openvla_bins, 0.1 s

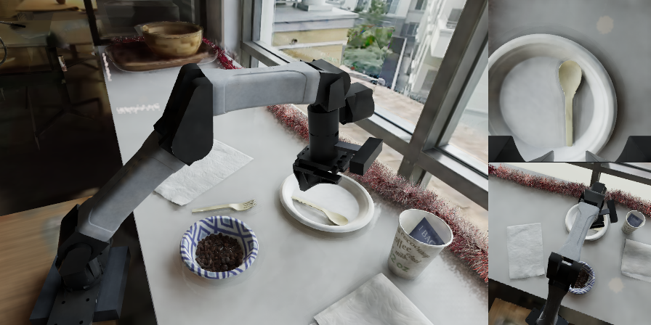R 143 44 695, 16 82 55, -63 51 -58, 37. Camera 507, 4 -82 -58

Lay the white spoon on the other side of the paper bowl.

133 137 132 128 129 128 127
